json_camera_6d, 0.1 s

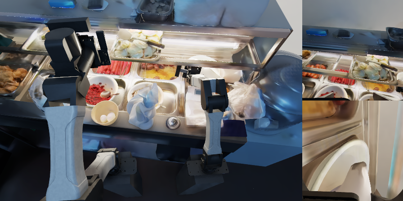R 321 -209 1101, 24 -44 87, 17 -86 -48, 63. L -189 -161 555, -3 -70 71, 100 -6 -1, 74. Camera 842, -2 -55 -83
{"right": {"position": [0.321, -0.209, 1.101], "rotation": [-0.955, -0.263, 0.136, 0.168, -0.860, -0.482], "gripper": 0.063}, "left": {"position": [-0.189, -0.161, 0.555], "rotation": [-0.053, -0.711, -0.701, 0.998, -0.061, -0.013], "gripper": 0.074}}

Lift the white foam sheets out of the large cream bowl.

{"right": {"position": [0.323, -0.217, 1.082], "rotation": [-0.923, -0.325, 0.205, 0.141, -0.781, -0.608], "gripper": 0.052}, "left": {"position": [-0.189, -0.161, 0.555], "rotation": [-0.052, -0.710, -0.702, 0.998, -0.060, -0.013], "gripper": 0.074}}
